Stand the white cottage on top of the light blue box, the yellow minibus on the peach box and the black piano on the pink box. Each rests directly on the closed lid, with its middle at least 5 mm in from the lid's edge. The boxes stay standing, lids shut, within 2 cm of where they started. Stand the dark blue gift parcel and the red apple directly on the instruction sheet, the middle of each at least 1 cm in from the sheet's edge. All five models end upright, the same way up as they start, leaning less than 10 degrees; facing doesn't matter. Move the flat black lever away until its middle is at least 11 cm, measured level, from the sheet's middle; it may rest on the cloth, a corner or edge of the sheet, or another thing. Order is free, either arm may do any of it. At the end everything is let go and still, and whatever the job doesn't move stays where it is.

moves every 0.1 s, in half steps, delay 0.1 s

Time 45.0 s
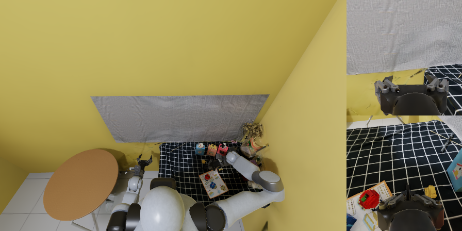C545 R562804386437577511516500599007e624690310 L436786415512529595599500488090e416775255

R500506500500500500516
R500504500500500500513
hold
hold
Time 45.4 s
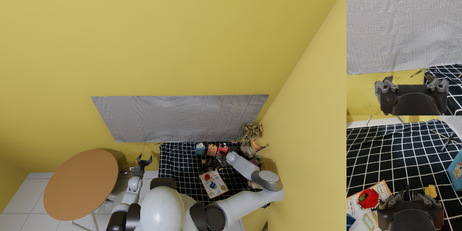C545 R562804386437577510516500599022e624690310 L436786415512529595599500488090e416775255

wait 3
R516482497
R532462494
R548434497
R552416497
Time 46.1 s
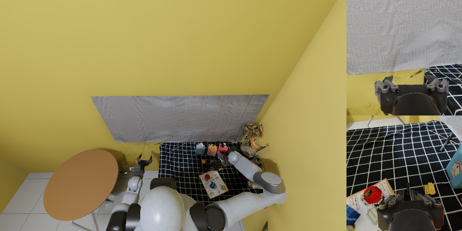C545 R568798385437577509516501599022e625689305 L436786415512529595599500488090e416775255

R540424500
R526442504
R510470501
R504486504
